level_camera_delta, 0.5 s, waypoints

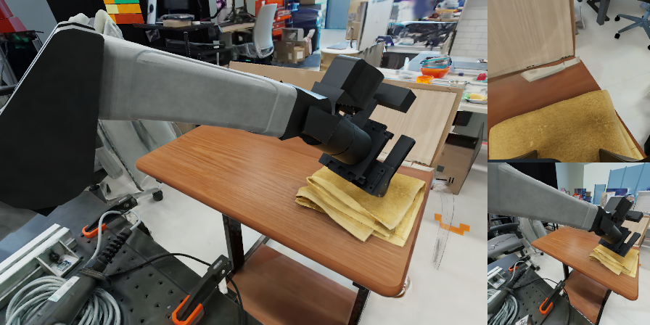R 201 310 388, 70 60 39, 50 -1 -87, 73. Camera 339, -3 55 84, 100 6 0

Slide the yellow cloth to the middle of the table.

R446535502495492510500
